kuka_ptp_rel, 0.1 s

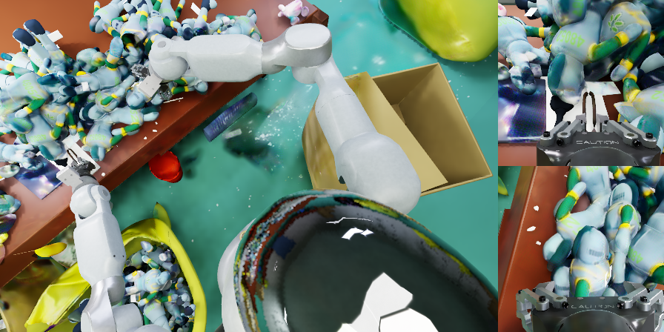R joints 20 59 -59 68 -1 -22 -44, 732 -114 418, 56 18 -81, 79 17 58, 101. L joints 19 -63 16 -60 -55 18 -18, 772 246 305, 85 -3 -53, -4 -100 -1, 16. Camera 99 20 1233, 20 -21 -96, -71 -70 0

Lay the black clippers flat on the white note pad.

R: GRIP(100.9)
L: PTP_REL {A1 0.09, A2 -0.12, A3 0.06, A4 0.31, A5 0.13, A6 -0.37, A7 0.16}
L: GRIP(1.6)
